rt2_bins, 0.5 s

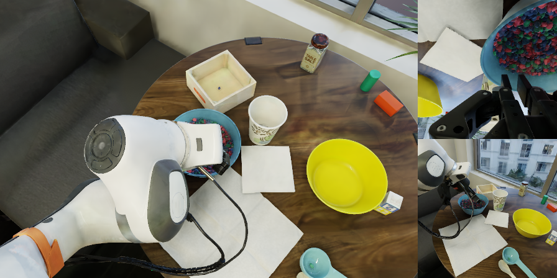R 608 120 96, 58 -11 -81, 14 99 -3, 16. Camera 353 -57 742, 35 29 -89, 65 -76 1

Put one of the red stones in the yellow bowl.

0 132 145 114 129 128 127 208
